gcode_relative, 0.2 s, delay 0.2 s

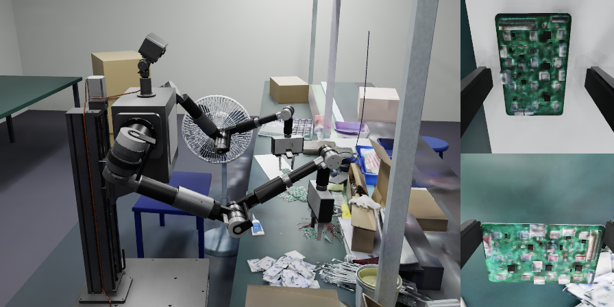R 668 -223 82, -5 2 -100, 10 -99 -3, 72. L 647 509 26, 0 0 -100, -98 -21 0, 56. Base. Camera 380 -1635 883, -1 94 -34, 100 1 0

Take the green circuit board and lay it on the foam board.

T1 G91 G1 X0.0 Y0.0 Z0.0 A0.0 B0.0 C0.0 S59.0
T2 G91 G1 X2.4 Y-16.5 Z22.4 A-3.6 B-1.4 C0.5 S81.6
